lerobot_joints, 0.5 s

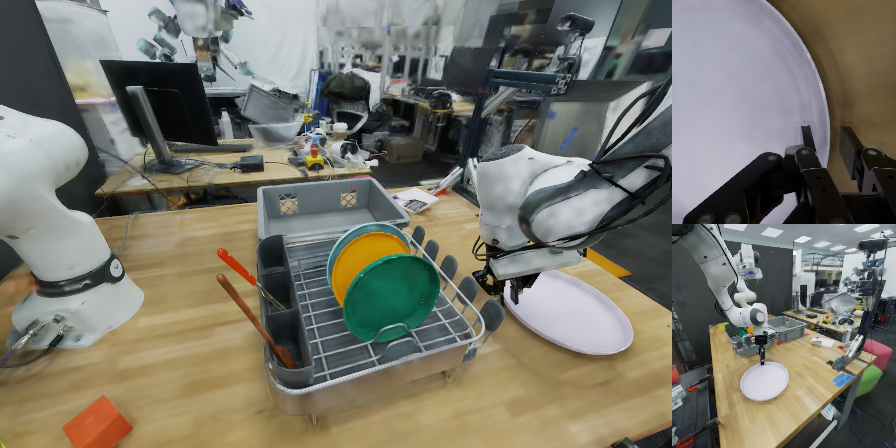R joints 1 33 12 -123 -28 137 52, 474 81 25, -21 -26 -94, 27 91 -31, 25. Camera 180 578 496, 80 -24 -54, -28 -96 2
{"j1.pos": 1.1, "j2.pos": 32.5, "j3.pos": 12.0, "j4.pos": -123.2, "j5.pos": -28.1, "j6.pos": 136.8, "j7.pos": 52.1, "grip.pos": 29}

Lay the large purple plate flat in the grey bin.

{"j1.pos": 1.2, "j2.pos": 32.9, "j3.pos": 11.7, "j4.pos": -123.2, "j5.pos": -28.5, "j6.pos": 137.3, "j7.pos": 52.4, "grip.pos": 30}
